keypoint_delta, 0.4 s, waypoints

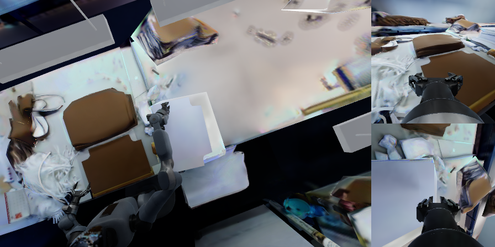R -135 1309 269, 16 84 53, -18 -50 85, 28. L -848 1485 -347, 4 58 81, 100 -4 -2, 103. Camera 1596, 0 100 9, 100 0 0

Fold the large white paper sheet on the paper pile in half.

R501539519499499504500503496
